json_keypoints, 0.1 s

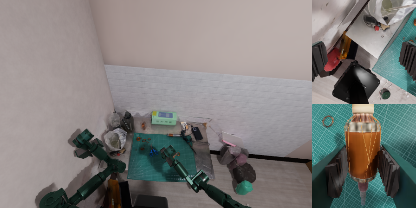R 501 -129 124, 37 -25 -90, -78 -60 -15, 32. L 395 436 343, 30 -2 -95, 61 -77 21, 80. Camera -62 -4 1364, 70 3 -72, 9 -100 4
{"right": {"points": [457.1, -98.2, 231.7, 521.5, -112.9, 128.2, 480.8, -144.4, 120.4]}, "left": {"points": [359.3, 437.8, 457.5, 425.5, 397.1, 353.3, 364.8, 473.9, 332.7]}}

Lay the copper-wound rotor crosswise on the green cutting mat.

{"right": {"points": [450.2, -132.5, 223.5, 482.4, -151.2, 109.0, 464.5, -159.8, 107.1]}, "left": {"points": [359.1, 437.6, 457.5, 425.3, 396.9, 353.3, 364.6, 473.7, 332.8]}}
